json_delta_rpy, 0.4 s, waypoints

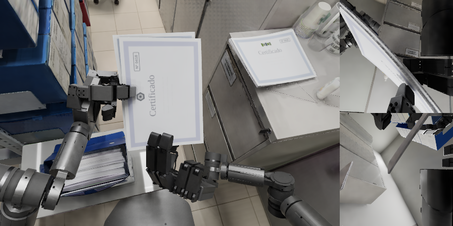R 351 -97 649, 88 -32 35, 40 9 -91, 138, tips -103 -8 162, -193 -156 135, -172 -180 136, -51 -80 42, -35 -101 41. L 479 0 704, -20 -98 -4, 58 -9 -81, 4, tips -112 69 129, -106 83 126, -71 83 110, -47 84 40, -29 104 40. Camera 175 27 1191, 42 -19 -89, -22 -97 11

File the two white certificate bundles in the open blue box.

{"right": {"position": {"x": -8.2, "y": 1.3, "z": 12.9}, "rotation": {"roll": -0.1, "pitch": 0.3, "yaw": 0.4}, "thumb": {"thumb_x": -0.1, "thumb_y": -0.6, "thumb_z": -0.1}, "index": {"index_x": 0.8, "index_y": 0.7, "index_z": 0.6}, "middle": {"middle_x": 0.9, "middle_y": 0.7, "middle_z": 0.7}, "ring": {"ring_x": -0.2, "ring_y": -0.1, "ring_z": -0.5}, "little": {"little_x": -0.1, "little_y": -0.1, "little_z": 0.0}}, "left": {"position": {"x": 13.0, "y": -1.0, "z": 15.6}, "rotation": {"roll": 0.4, "pitch": 0.0, "yaw": -0.3}, "grip": 0.00, "thumb": {"thumb_x": 0.5, "thumb_y": -0.4, "thumb_z": 0.5}, "index": {"index_x": 0.0, "index_y": 0.0, "index_z": 0.1}, "middle": {"middle_x": 0.0, "middle_y": 0.1, "middle_z": 0.2}, "ring": {"ring_x": 0.0, "ring_y": 0.0, "ring_z": 0.1}, "little": {"little_x": -0.1, "little_y": 0.1, "little_z": -0.3}}}
